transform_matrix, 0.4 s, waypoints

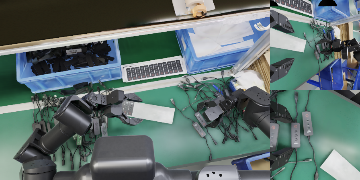R 282 -381 10, -11 22 -97, 88 48 1, 76. L 296 -70 139, 1 -79 -61, -100 0 -2, 78. Camera 49 -32 1151, 32 -1 -95, -3 -100 0
right matrix: -0.464 0.878 -0.113 0.282 0.851 0.478 0.218 -0.381 0.246 0.005 -0.969 0.010; gripper: 0.076
left matrix: -0.013 -1.000 0.015 0.296 -0.611 -0.004 -0.792 -0.070 0.792 -0.020 -0.610 0.139; gripper: 0.078

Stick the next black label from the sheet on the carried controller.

right matrix: -0.466 0.877 -0.115 0.281 0.849 0.480 0.220 -0.381 0.248 0.005 -0.969 0.008; gripper: 0.072
left matrix: -0.013 -1.000 0.015 0.296 -0.612 -0.004 -0.791 -0.070 0.791 -0.019 -0.611 0.138; gripper: 0.077
